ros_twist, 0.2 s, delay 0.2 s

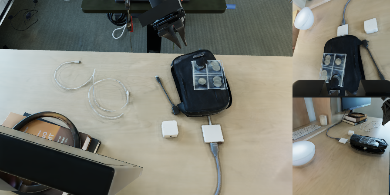R 471 62 150, 56 45 -70, 8 -87 -49, 14. Camera 862 -41 565, -46 0 -89, -1 100 0

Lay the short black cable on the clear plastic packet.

twist: {linear: {x: 0.156, y: -0.026, z: -0.122}, angular: {x: -0.16, y: -0.12, z: 0.21}}
gripper: {position: 0.022}
